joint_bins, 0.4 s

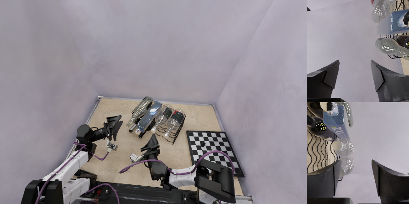R joints 74 93 29 68 53 -95, 245 -17 208, 93 36 2, -3 2 100, 71. L joints 3 60 23 41 65 97, 308 181 279, 48 -88 3, 18 7 -98, 72. Camera -94 -27 873, 70 3 -72, 8 -100 3

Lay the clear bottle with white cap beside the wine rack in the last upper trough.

done
